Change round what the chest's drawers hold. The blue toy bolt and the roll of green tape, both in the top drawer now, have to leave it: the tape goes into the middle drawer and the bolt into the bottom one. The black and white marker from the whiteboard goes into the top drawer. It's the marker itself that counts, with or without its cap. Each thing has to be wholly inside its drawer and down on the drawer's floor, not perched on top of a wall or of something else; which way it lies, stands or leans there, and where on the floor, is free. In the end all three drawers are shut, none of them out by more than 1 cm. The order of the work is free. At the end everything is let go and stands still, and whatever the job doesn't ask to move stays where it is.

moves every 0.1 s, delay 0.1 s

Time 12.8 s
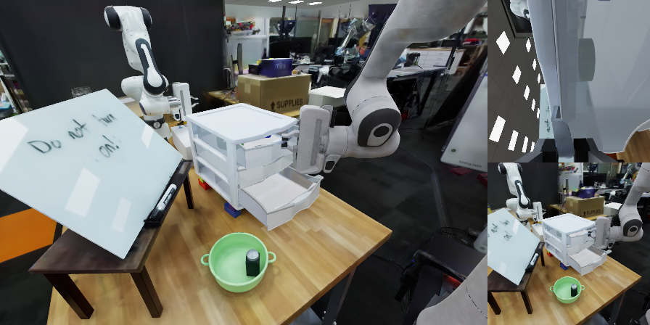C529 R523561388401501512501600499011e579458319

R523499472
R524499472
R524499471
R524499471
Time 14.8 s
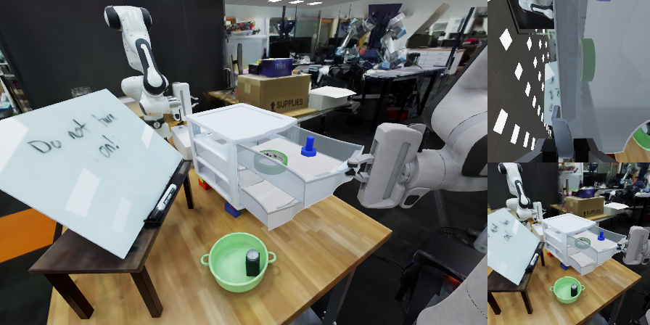C529 R554561349401501512501600499011e598451295

R501498498
hold
hold
hold
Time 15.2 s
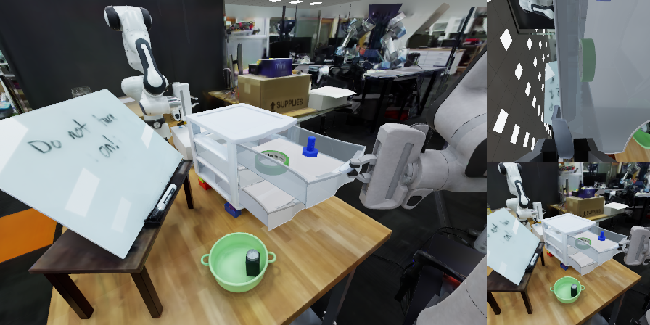C529 R555561348401501512501600500011e599451294

hold
R500499500500500501522
R500500500500500501522
R501500500500500500515
R501503500
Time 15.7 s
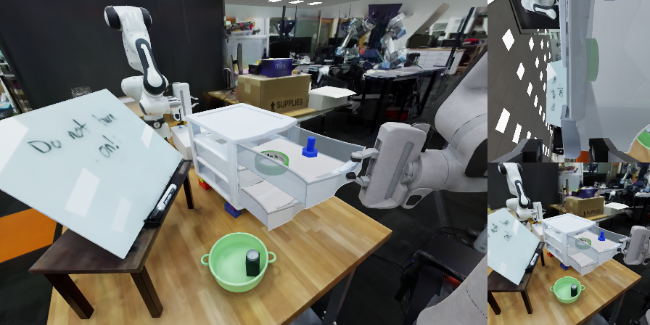C529 R555560348401500512500600500035e599451294

hold
hold
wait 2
R512500499
R524500498
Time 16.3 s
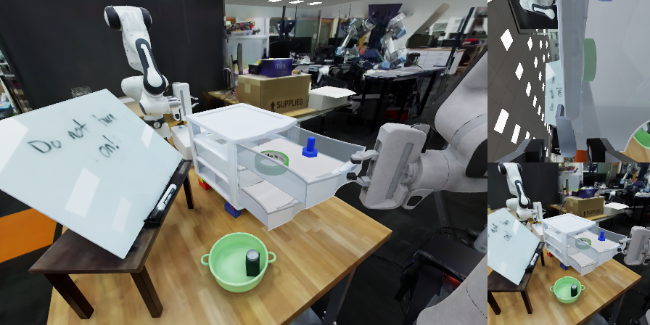C529 R555561348401501512500600500031e599451292

R530479503500498498500
R525459509500497495500
R515452513500494488500
R509462510499493484500
